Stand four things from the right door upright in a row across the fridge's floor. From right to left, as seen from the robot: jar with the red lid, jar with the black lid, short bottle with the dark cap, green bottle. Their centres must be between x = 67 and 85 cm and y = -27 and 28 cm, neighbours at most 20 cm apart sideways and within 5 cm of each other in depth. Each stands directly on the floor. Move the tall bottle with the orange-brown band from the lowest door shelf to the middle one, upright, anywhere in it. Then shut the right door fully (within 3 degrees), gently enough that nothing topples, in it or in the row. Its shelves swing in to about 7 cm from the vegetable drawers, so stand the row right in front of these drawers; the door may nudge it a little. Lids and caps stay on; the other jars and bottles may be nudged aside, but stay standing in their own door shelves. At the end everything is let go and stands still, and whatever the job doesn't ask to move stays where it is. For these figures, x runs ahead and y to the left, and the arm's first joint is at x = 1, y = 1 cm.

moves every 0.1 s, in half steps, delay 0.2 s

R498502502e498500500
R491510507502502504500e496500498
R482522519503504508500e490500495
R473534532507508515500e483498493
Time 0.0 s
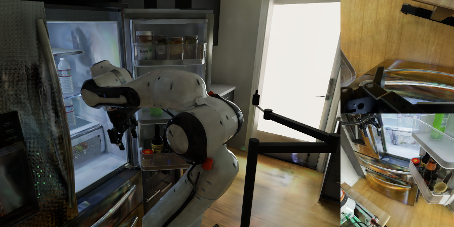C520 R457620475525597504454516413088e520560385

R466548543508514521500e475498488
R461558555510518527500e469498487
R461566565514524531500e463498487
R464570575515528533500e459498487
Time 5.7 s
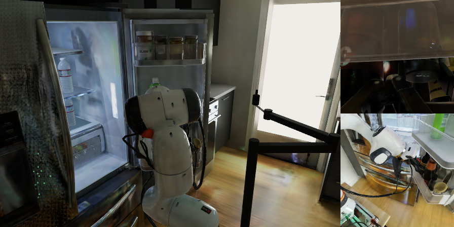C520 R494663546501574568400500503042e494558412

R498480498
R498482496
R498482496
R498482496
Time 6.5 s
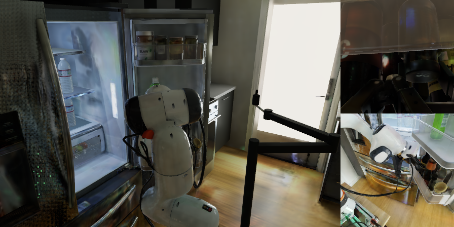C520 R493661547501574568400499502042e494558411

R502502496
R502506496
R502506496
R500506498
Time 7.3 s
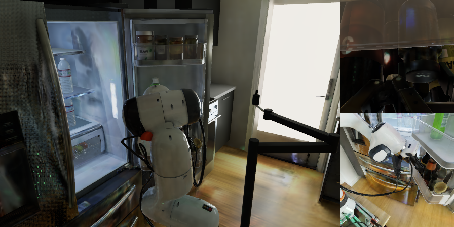C520 R494660546502574567400500503042e493558409

hold
R498476502506500500490
R496452504508500501490
R498428496518500499490
R499414488526500498490
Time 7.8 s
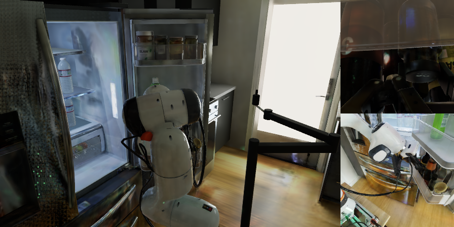C520 R493659546501574568400500502042e493558408

R500408478532500499490
R501410468534500497490
R501408460528500498490
R500406454522500498490
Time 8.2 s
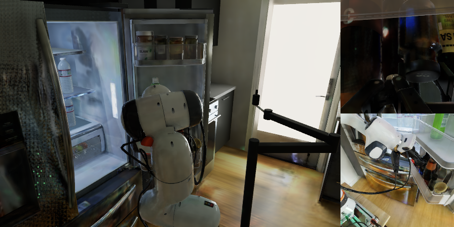C520 R493648545501565576400499502042e494557401

R505418436510502499490
R509434416500502500490
R510452406492502501490
R492464401480496500490
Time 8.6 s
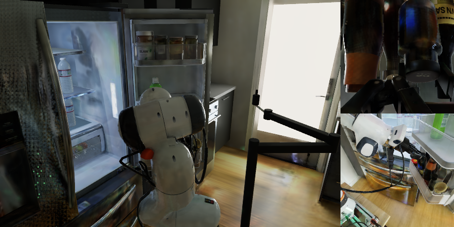C520 R493636540502558582400500502042e494559389

R472470401470492500490
R470476421472492500490
R454490446478488498490
R438506469484486499490
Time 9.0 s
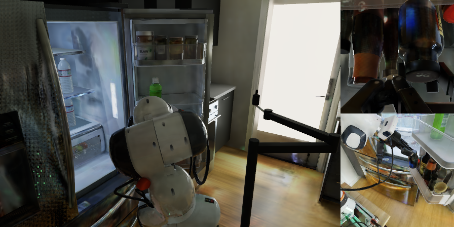C520 R490632527499566575400500499042e492564370

R423522486484482499490
R436524497488486499490
R431524504488486497490
R425528510488484497490
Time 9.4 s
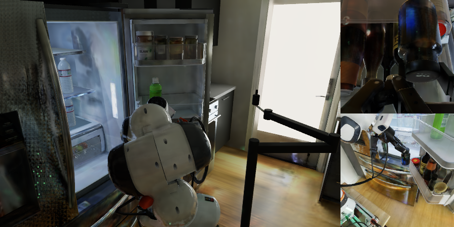C520 R481632520494572569400500492042e493567363

R411532511488482497490
R427526514490484499490
R424528518490484499490
R420528522490482499490
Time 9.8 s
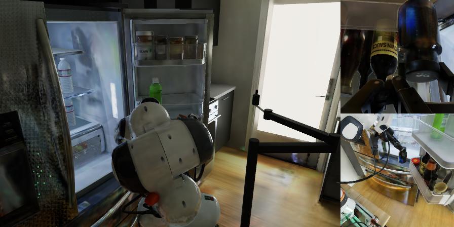C520 R470636518489575565401501483042e495566365

R408532525490480499490
R424526524492482499490
R421526530494482500490
R417528533496480500490
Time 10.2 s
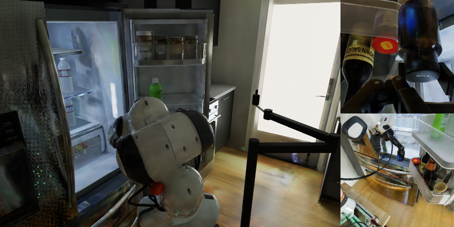C520 R459640518484578561403501474042e496563370

R407530537498478500490
R421526536498482502490
R419528540500482502490
R416528545500480502490
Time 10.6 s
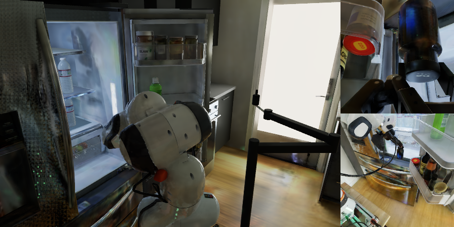C520 R448644519479580557407501465042e497561378

R406530549500478502490
R420526544500482502490
R418528548502480502490
R416528551504478504490
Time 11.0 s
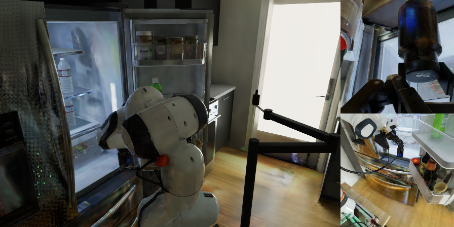C520 R437647522474580554411501455042e496558388

R405530555504476504490
R422526550502482504490
R421528556502482504490
R419528562504480504490
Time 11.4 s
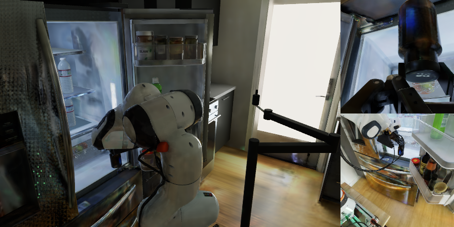C520 R426651525468579551416501446042e495557399

R410530565505476506490
R423528558505482506490
R423530562505482506490
R420530566505480506490
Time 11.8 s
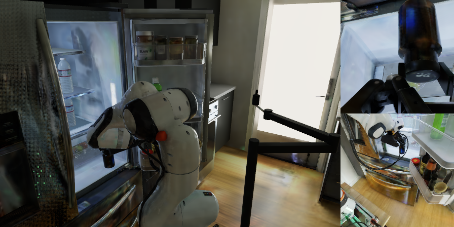C520 R415654530461579548422500437042e493558410

R412530569505478506490
R425526562505484506490
R422528566505486508490
R418532568505488508490
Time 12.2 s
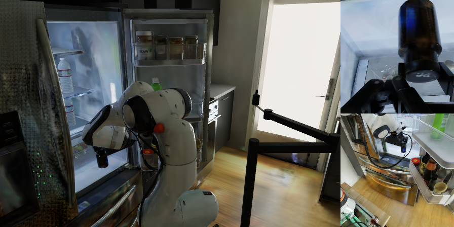C520 R405657535455577545429500429042e490560421

R412534571505486508490
R431528563504490506490
R430530569504494504490
R428532572504496502490
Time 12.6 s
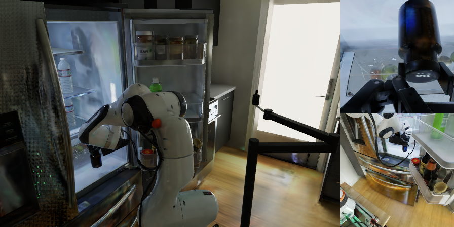C520 R395660541450576542435499424042e487565432

R426536576
R421546578
R426550576
R436550573
